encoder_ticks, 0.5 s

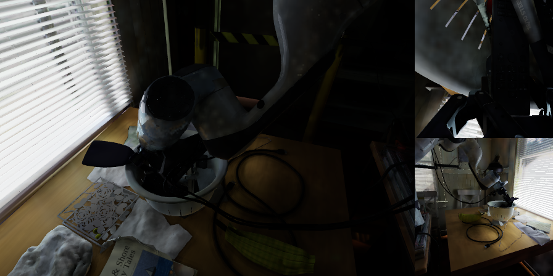R joints 19 46 -13 -94 -52 151 76, 754 46 153, 42 -44 -80, 40 88 -27, 52. Camera 475 484 608, 20 -75 -63, -96 -27 1
2263,2566,1905,977,1455,3761,2915,52

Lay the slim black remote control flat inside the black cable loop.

2260,2570,1909,983,1455,3761,2915,52
